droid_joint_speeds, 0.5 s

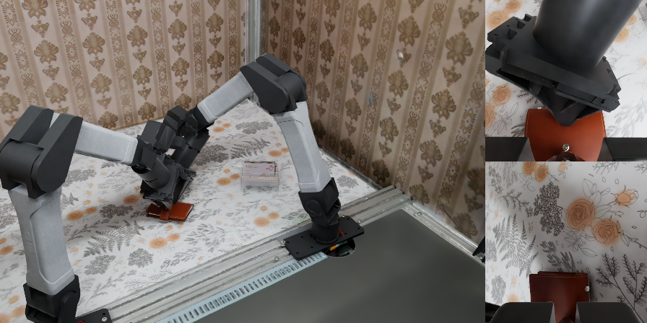R joints 29 114 72 -29 -39 -2, 277 -31 26, -9 67 -73, 59 -56 -59, 0. L joints -53 97 59 -16 -6 -8, 243 4 47, 43 -40 -81, -68 -73 0, 19. Camera -630 252 762, 74 -39 -55, -47 -88 0

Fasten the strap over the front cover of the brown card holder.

[0.00, 0.00, 0.00, 0.00, 0.00, 0.00, 1.00, 0.00, 0.05, -0.01, 0.06, 0.00, 0.00, 0.77]
